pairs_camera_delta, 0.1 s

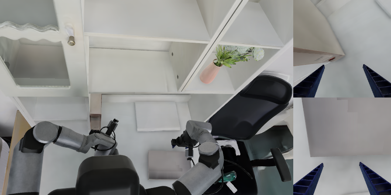R 210 319 1304, -20 63 75, -98 -9 -18, 85. L -240 208 1141, -20 -12 97, 83 51 23, 89. Camera 1257, 21 -49 -84

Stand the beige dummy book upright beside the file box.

R: position x=-1 y=+18 z=+3 rotation rx=-0.7 ry=+0.4 rz=+0.7 grip=-1 | L: position x=-21 y=+13 z=-5 rotation rx=-0.4 ry=+3.6 rz=+0.2 grip=-1
